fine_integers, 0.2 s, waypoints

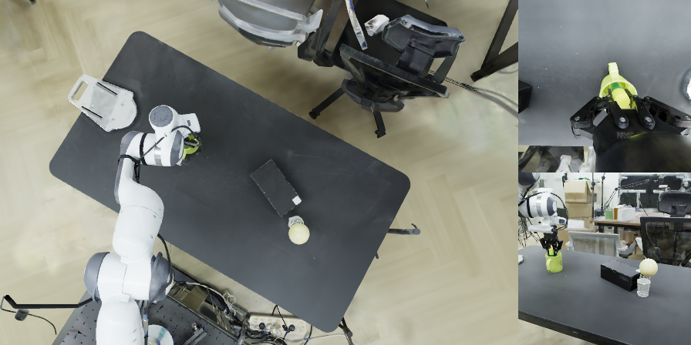R 688 292 93, -2 -1 -100, -4 100 -1, 31. Camera 578 -103 1574, 10 6 -99, 51 -86 0
68806,29189,9277,656,-31181,120,3074

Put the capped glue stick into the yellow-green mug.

69738,29384,8648,601,-31428,65,37
